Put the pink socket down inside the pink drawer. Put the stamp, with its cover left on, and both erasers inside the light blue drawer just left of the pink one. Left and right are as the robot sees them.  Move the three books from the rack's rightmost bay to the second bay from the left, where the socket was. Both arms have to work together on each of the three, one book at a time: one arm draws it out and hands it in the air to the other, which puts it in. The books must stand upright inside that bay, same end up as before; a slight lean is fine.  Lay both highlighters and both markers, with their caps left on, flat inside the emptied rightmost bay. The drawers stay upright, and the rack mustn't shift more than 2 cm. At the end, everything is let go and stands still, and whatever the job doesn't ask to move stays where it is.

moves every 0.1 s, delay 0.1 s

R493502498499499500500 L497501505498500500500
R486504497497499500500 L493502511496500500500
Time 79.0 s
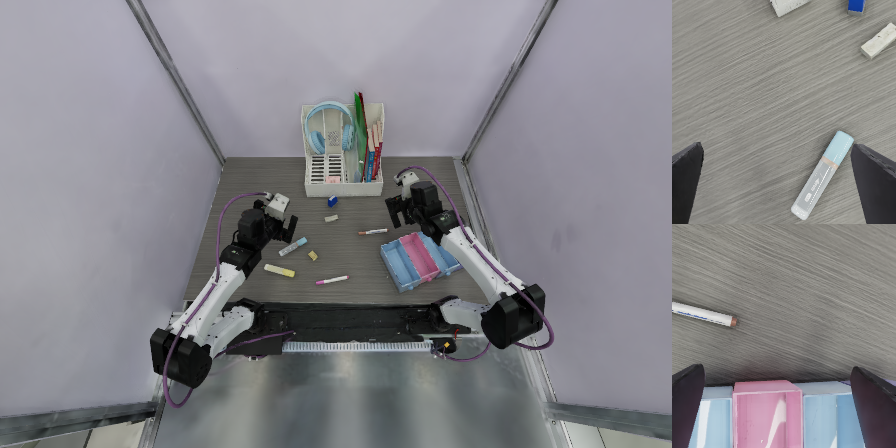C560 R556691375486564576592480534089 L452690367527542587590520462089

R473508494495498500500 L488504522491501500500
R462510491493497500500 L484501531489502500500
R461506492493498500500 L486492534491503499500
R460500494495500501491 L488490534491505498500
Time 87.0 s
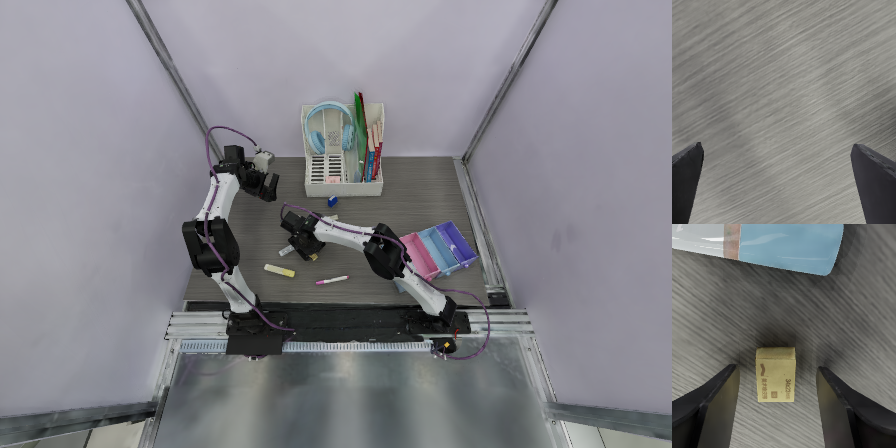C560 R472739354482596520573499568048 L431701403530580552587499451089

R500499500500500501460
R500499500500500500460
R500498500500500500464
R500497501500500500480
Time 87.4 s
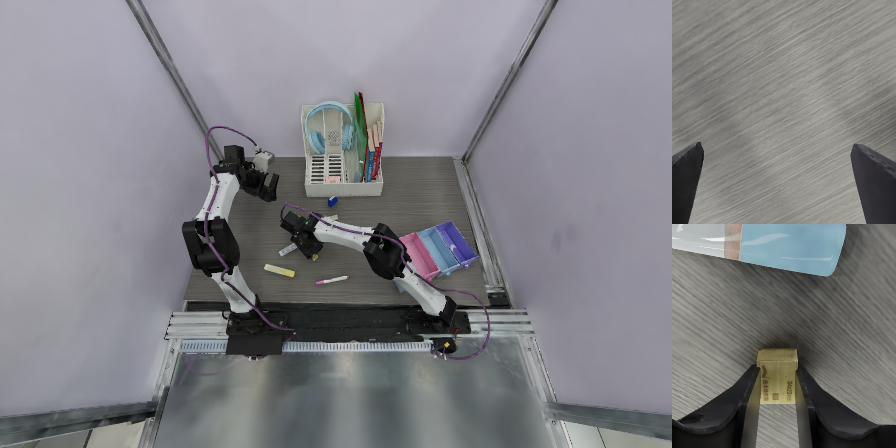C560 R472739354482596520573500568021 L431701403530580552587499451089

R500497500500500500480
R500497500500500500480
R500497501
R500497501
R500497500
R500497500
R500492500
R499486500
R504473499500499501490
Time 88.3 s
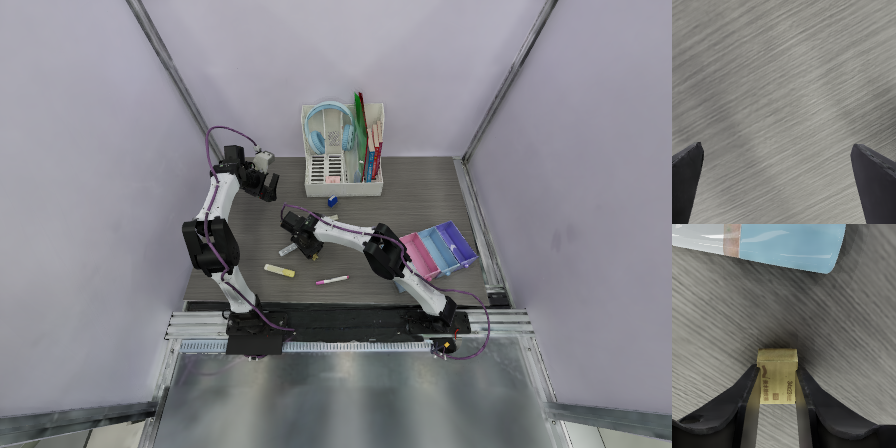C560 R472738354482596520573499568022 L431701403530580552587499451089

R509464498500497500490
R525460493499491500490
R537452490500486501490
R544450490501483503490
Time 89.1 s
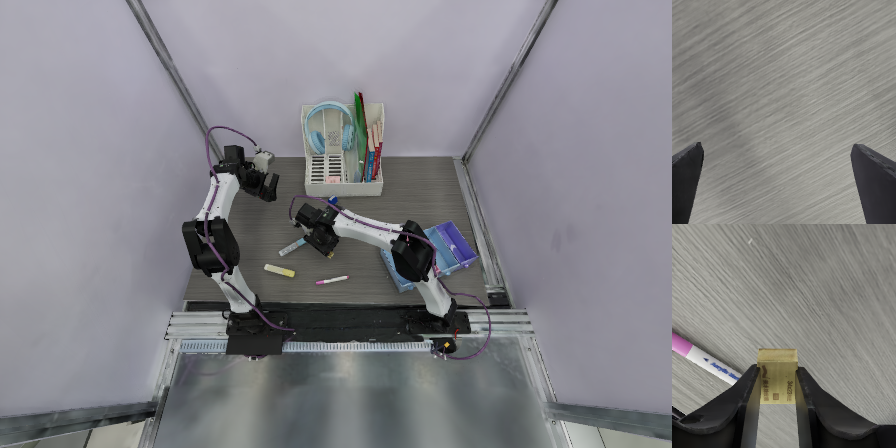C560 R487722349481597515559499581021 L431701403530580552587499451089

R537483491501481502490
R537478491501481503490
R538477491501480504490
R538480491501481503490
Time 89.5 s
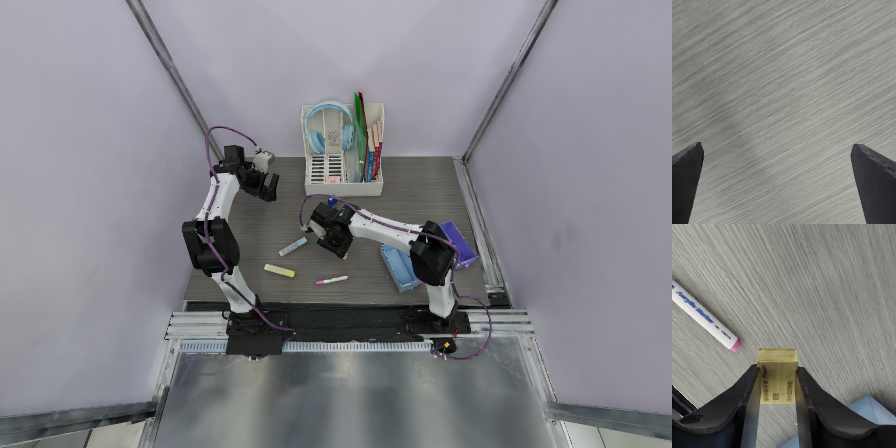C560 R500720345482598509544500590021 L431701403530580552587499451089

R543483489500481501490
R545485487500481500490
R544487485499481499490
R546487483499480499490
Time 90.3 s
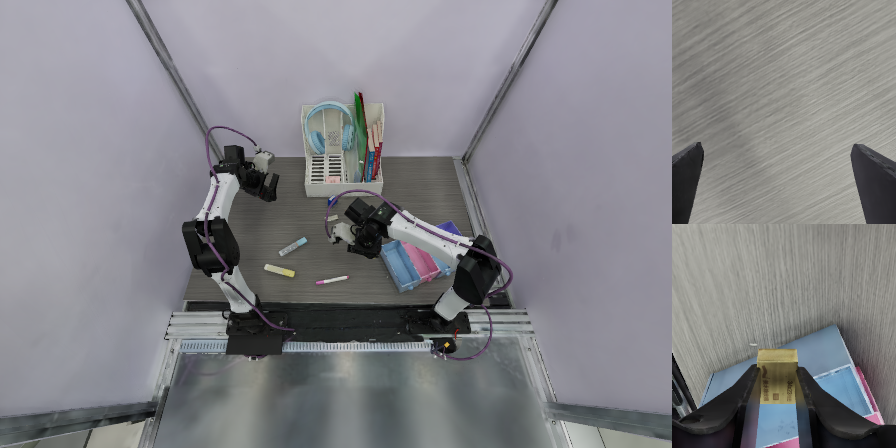C560 R525709340478598504510498600022 L431701403530580552587499451089

R546493481497480498490
R547495480497480498490
R548497479497479498490
R547499479497480498490
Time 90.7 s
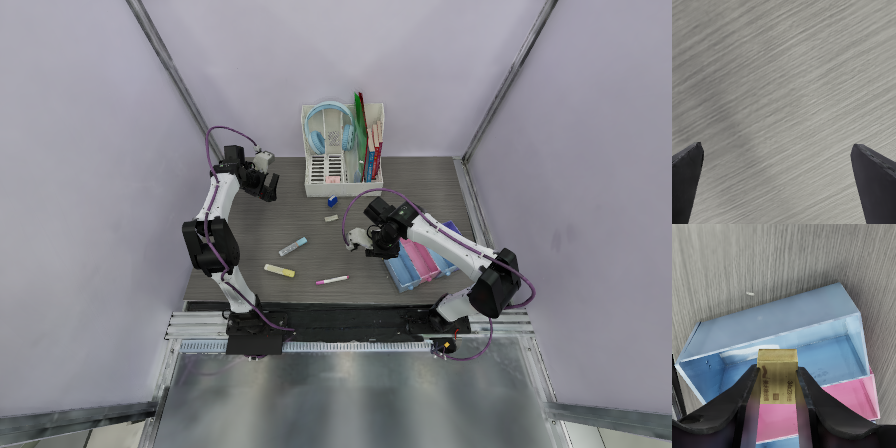C560 R538705337479598501493497600022 L431701403530580552587499451089

R543504479497480498490
R537508480496481498490
R532512481496483498490
R523511484496487499490
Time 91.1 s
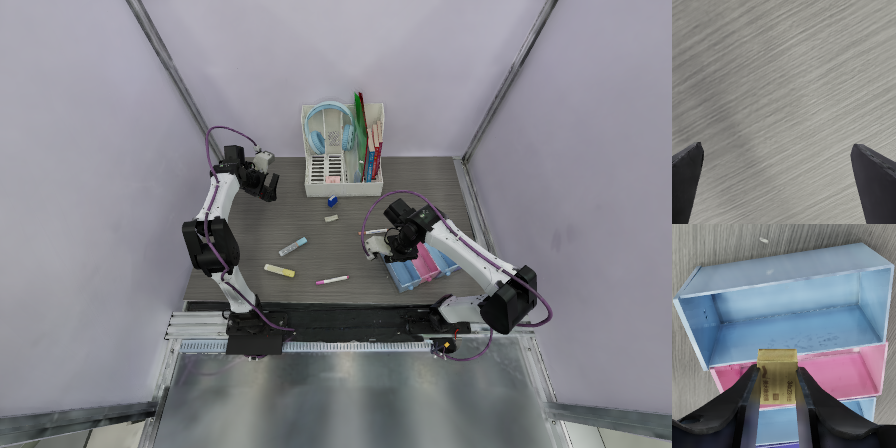C560 R549704334480598500479496598022 L431701403530580552587499451089

R516513487496490500490
R511514488496493500490
R509517489496494500490
R507516490497496500490
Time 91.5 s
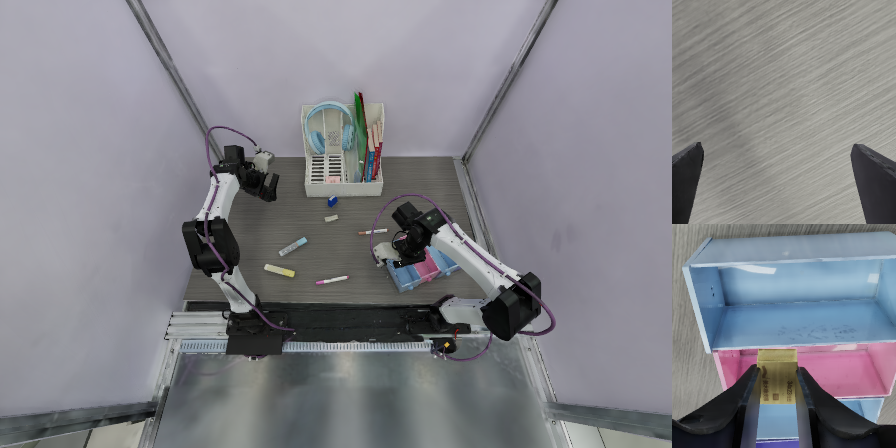C560 R556707332482598497469498595022 L431701403530580552587499451089

R505514492498497501490
R503510494
R502510496
R501512496
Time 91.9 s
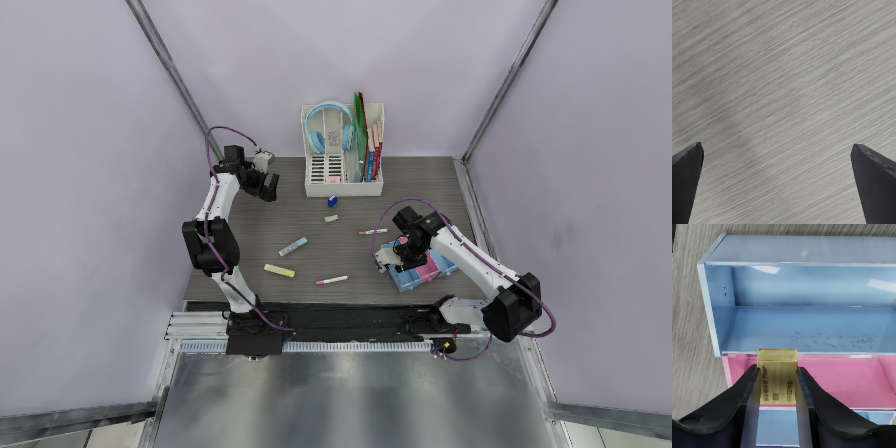C560 R557710330484599493465501594022 L431701403530580552587499451089

R501512496
R501510496
R500507497
R500506496
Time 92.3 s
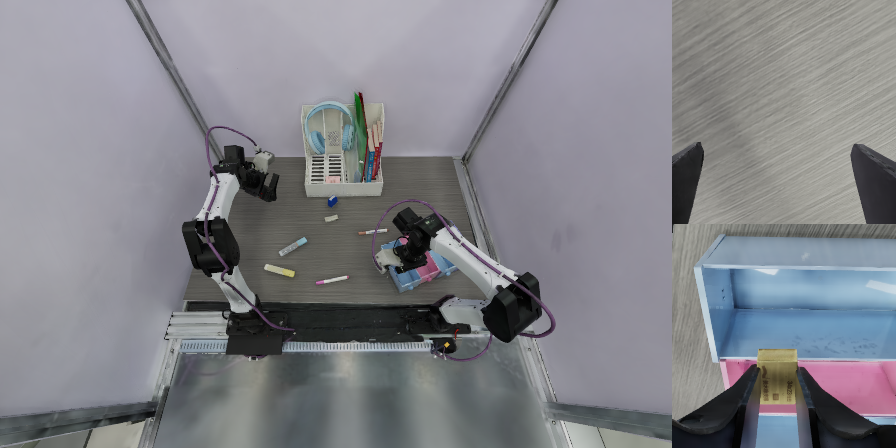C560 R558712330484599493464501593022 L431701403530580552587499451089

R500506495
R501505495
R501505495
R501504495
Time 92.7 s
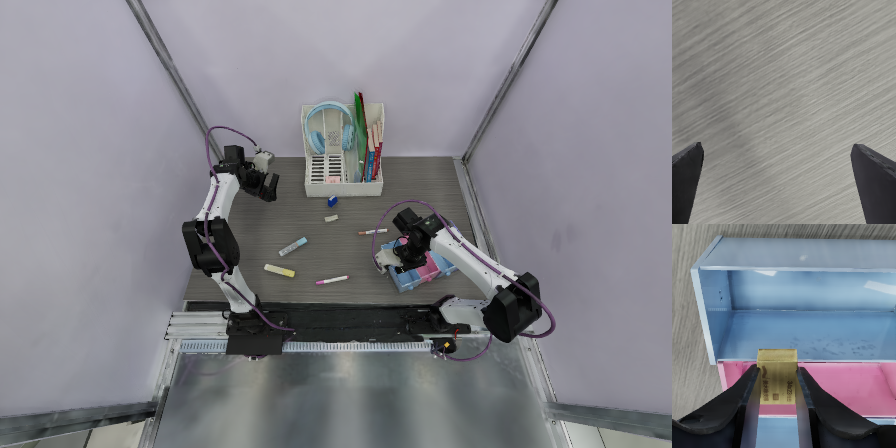C560 R558713330484599494464500593022 L431701403530580552587499451089

R500502497
R499501498
hold
hold
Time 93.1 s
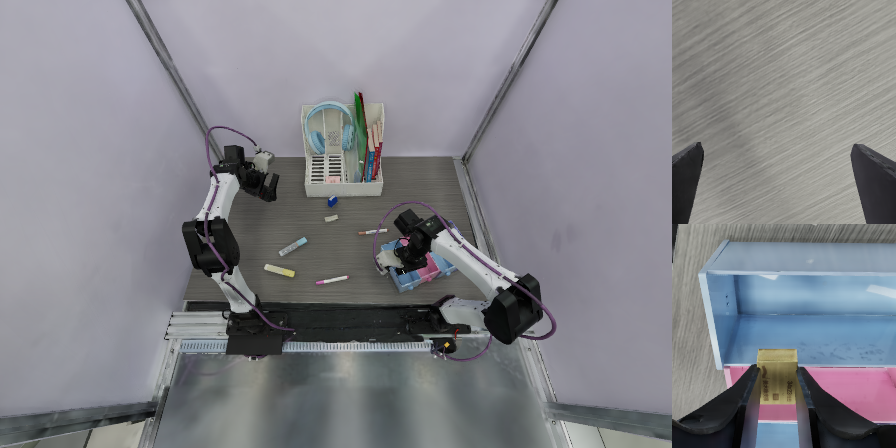C560 R558713329483598493465501594022 L431701403530580552587499451089

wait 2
R500503501
R499506501
R499514502500500499490
R498521503
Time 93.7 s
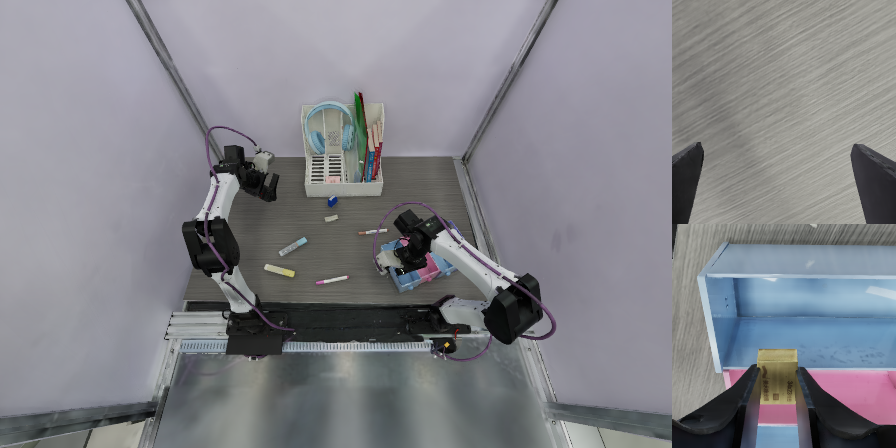C560 R558714329483598493465501594021 L431701403530580552587499451089

R498527503
R498530504
R498522505
R497520505
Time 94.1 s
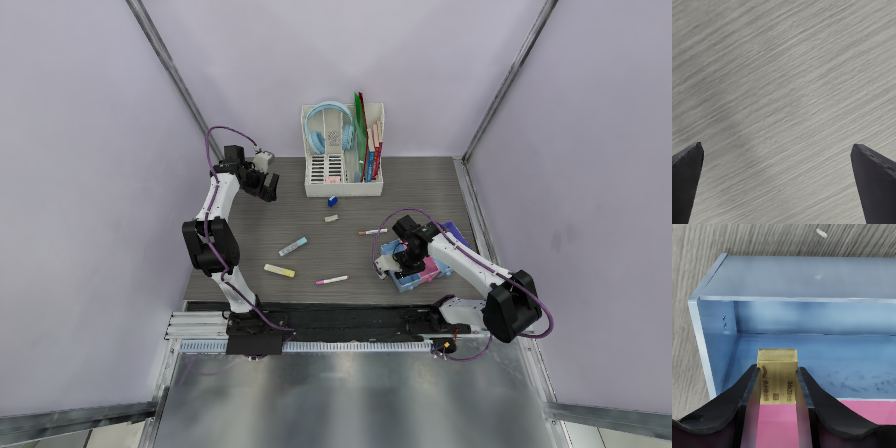C560 R558722328483598491465502594021 L431701403530580552587499451089

R497517506
R498515504
R499515503
R498513504
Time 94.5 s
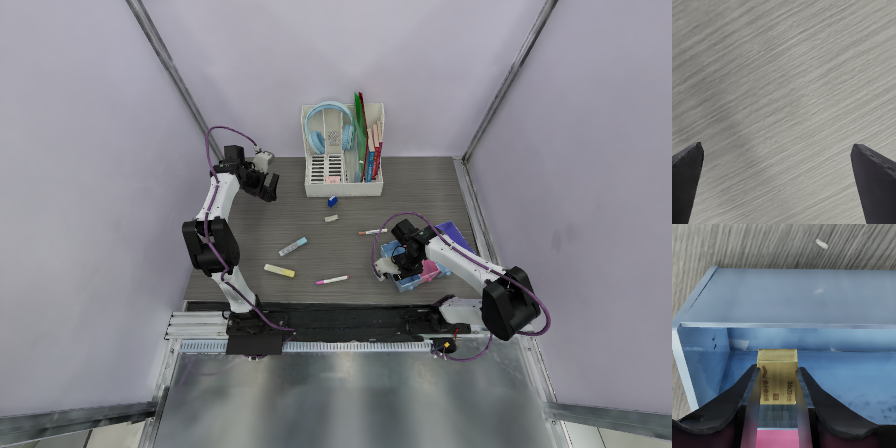C560 R558727329483598492465501594021 L431701403530580552587499451089

R499511503
R499511502
R499510502
R500511501
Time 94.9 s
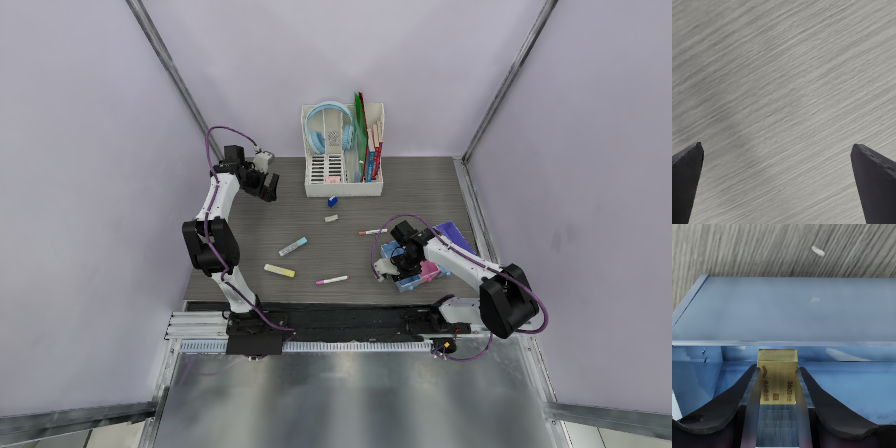C560 R557729330482598493465500594021 L431701403530580552587499451089

R500510501
R500509501
R500509501
R500507500
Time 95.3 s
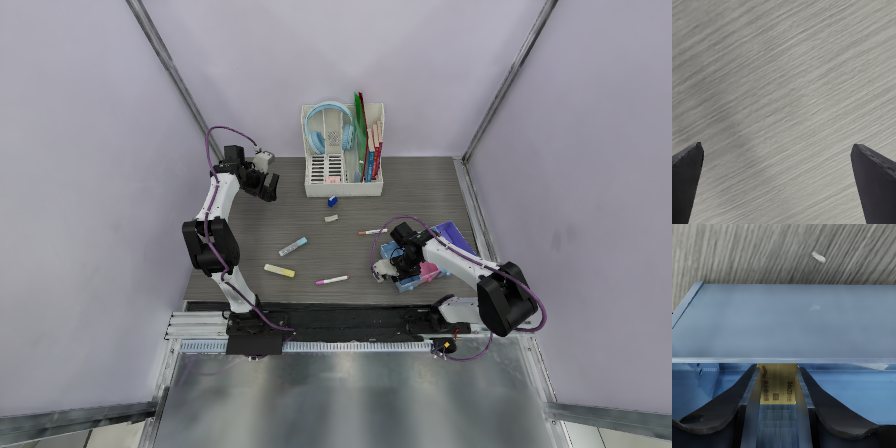C560 R557732330482598493465500594021 L431701403530580552587499451089

R501505500
R500503500
R500503500
R501503500
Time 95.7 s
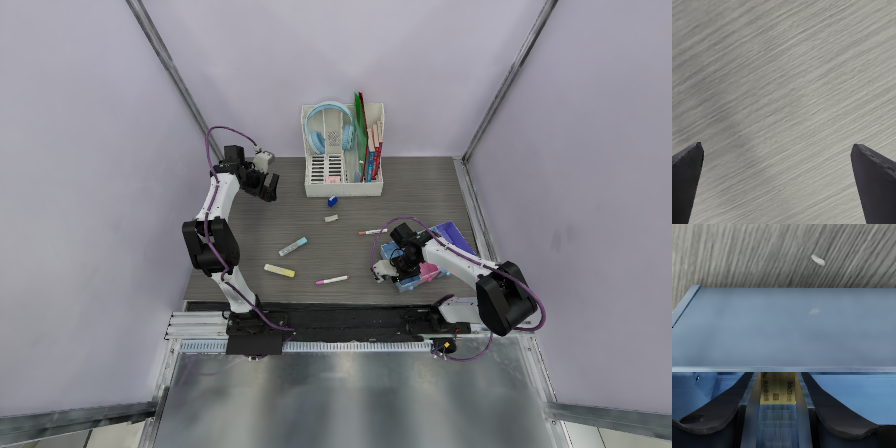C560 R557733330482598494465500594021 L431701403530580552587499451089

R501503499
R501502499
hold
hold
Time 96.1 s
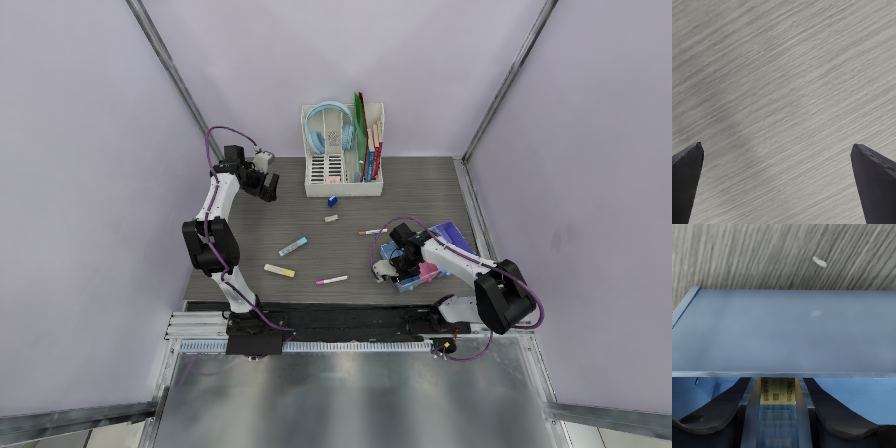C560 R557733330483598493465501594021 L431701403530580552587499451089

hold
R500500500500501498514
R501500501500501498509
R501500501500501499508
R501499502
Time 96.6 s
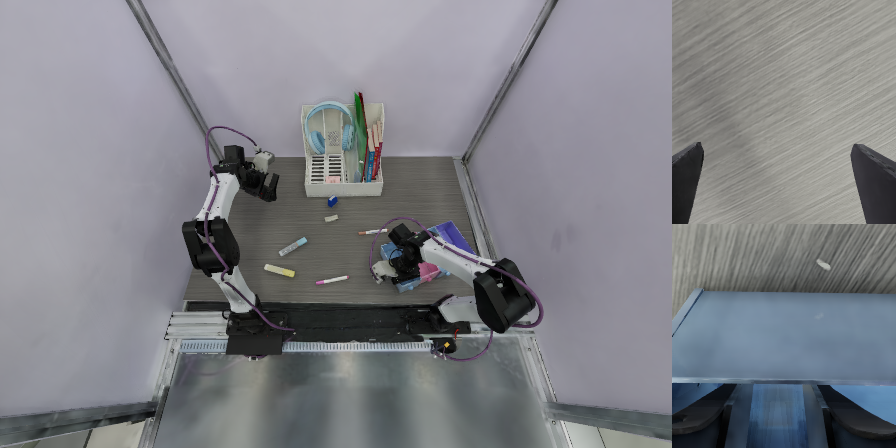C560 R557734329484598492465502594031 L431701403530580552587499451089

R500498502
R500498502
R500498502
R499498502
R499493502
R499487502
R499472503
R499458502
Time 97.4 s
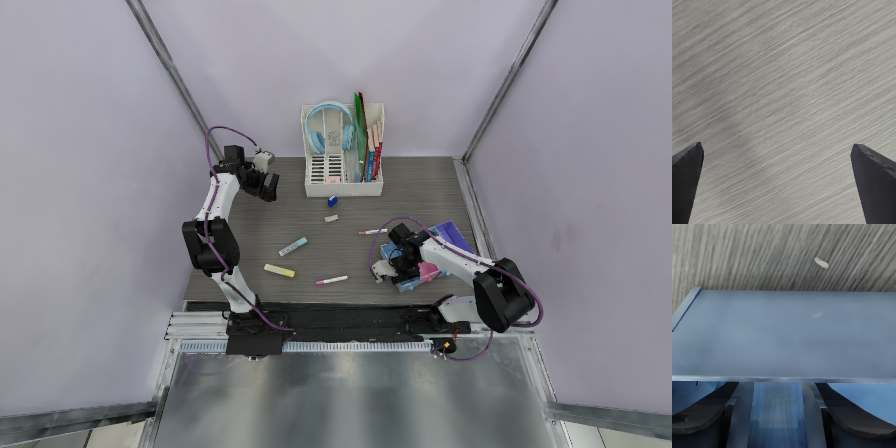C560 R557733330484598493465501594030 L431701403530580552587499451089

R496451503
R494451503499500500500
R487466508497501500500
R480479513496502500500
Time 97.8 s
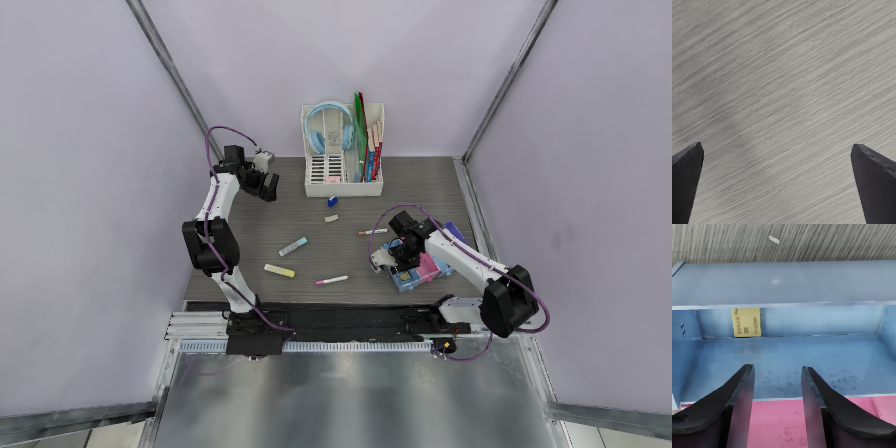C560 R554718335480598498466495594030 L431701403530580552587499451089

R476491514495501500500
R470497518495501501500
R467497521497502503500
R462497525498502504500
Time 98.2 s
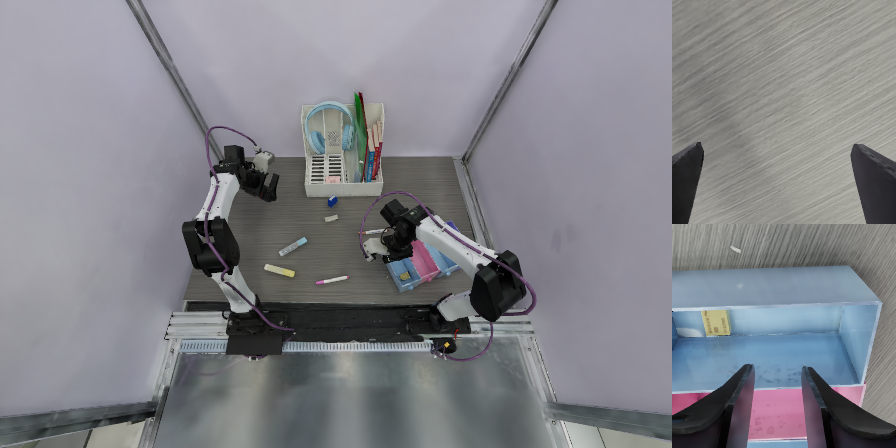C560 R548715341481598497467497594030 L431701403530580552587499451089

R469498519499501505500
R467499520500501506505
R464498522500501506505
R458498528500501507500
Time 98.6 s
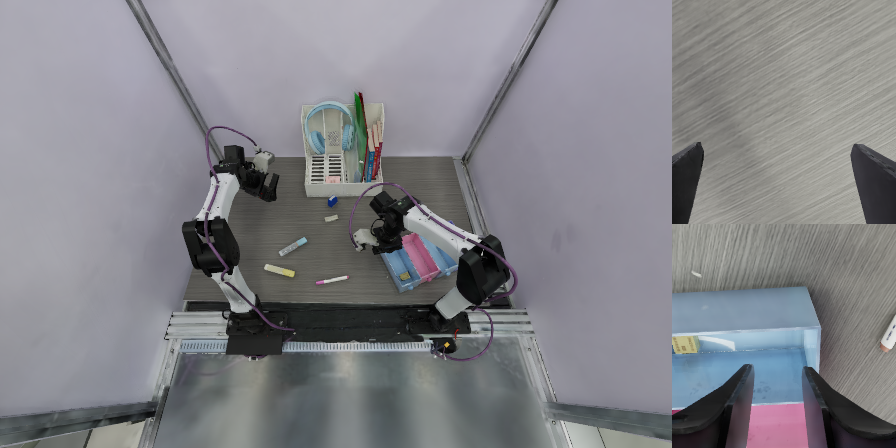C560 R541715348480598496470498595031 L431701403530580552587499451089

R463499524500501506500
R464500523500501507500
R464499522500501506500
R457499527501501507500
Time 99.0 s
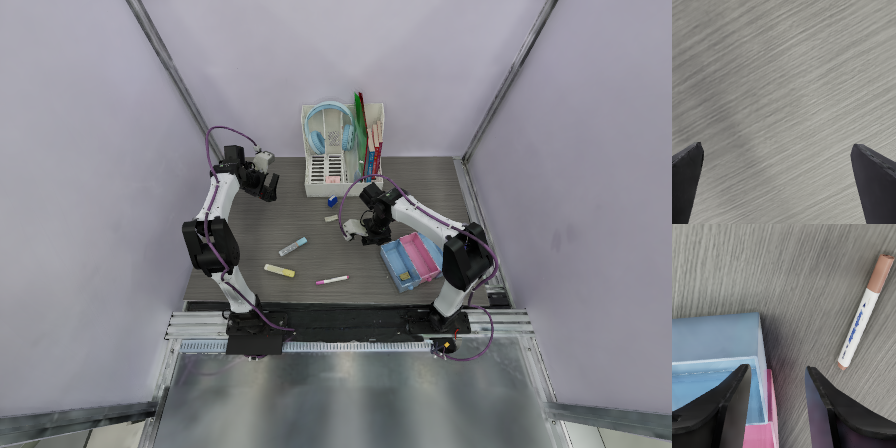C560 R531715357477597497472496596034 L431701403530580552587499451089

R463500521500500506500
R464501521500501506507
R463500522500501506507
R458500527500501507505
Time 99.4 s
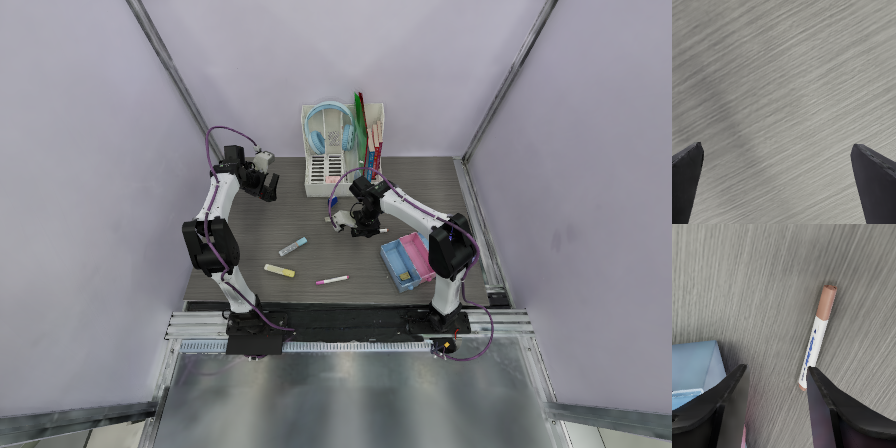C560 R522715366474596499474494596038 L431701403530580552587499451089

R464501519499500506500
R466503518499500506500
R465503518499500506500
R459503524499500506500
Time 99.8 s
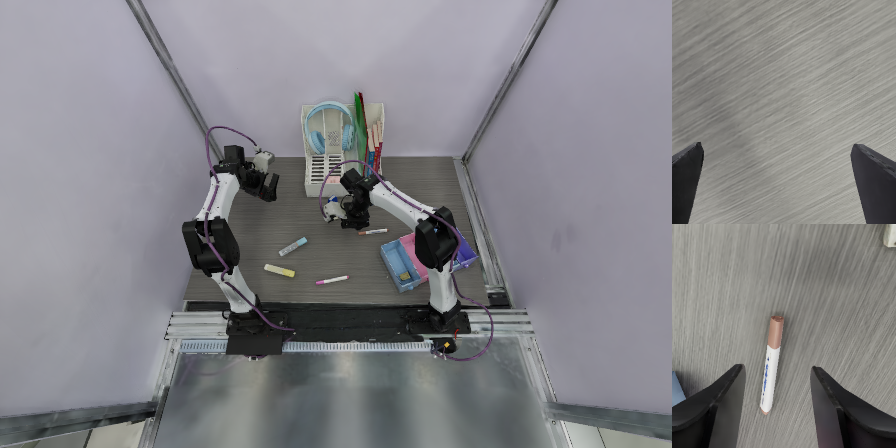C560 R513716375470595502477491597041 L431701403530580552587499451089

R466504517498500505500
R467507515497500504500
R469508513497500504500
R463507519498500505500
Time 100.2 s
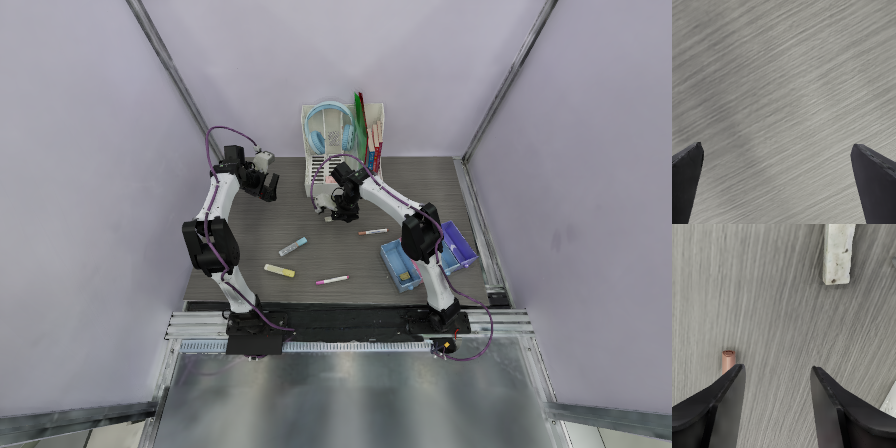C560 R504718384466594505479488597041 L431701403530580552587499451089

R464514518498500505500
R469518513497500504500
R476519507496499503500
R481514501496499502500
